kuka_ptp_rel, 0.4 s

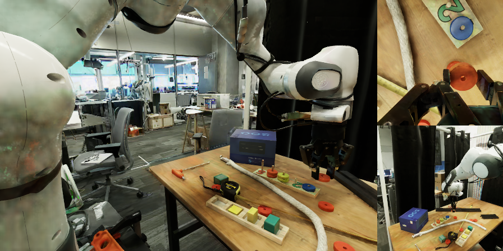R joints 15 40 -35 -99 29 130 96, 647 -178 92, 2 1 -100, 77 -63 1, 36. Camera 34 -300 355, 64 74 -21, 75 -66 -3

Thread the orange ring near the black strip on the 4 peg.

PTP_REL {A1 3.14, A2 0.48, A3 1.82, A4 1.82, A5 -1.40, A6 -0.52, A7 1.13}
GRIP(0.0)
